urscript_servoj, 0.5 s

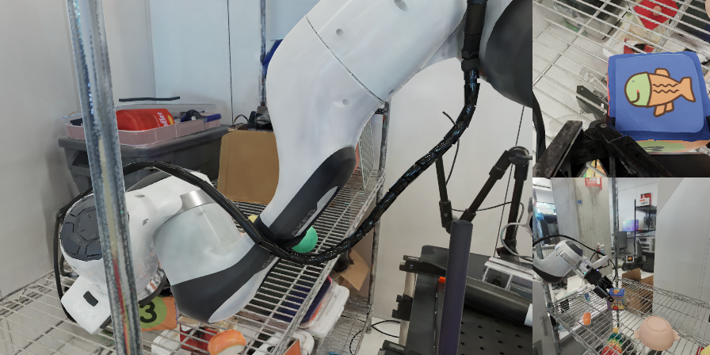R joints 37 67 -21 -73 -38 135 -65, 746 156 53, 37 -59 -71, -85 -53 0, 70. Camera 305 617 469, 41 -85 -31, -90 -44 0
servoj([0.6373, 1.1623, -0.3590, -1.2748, -0.6689, 2.3525, -1.1372])
rq_move(53)

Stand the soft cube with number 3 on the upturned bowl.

servoj([0.6349, 1.1490, -0.3525, -1.2951, -0.6729, 2.3597, -1.1354])
rq_move(170)
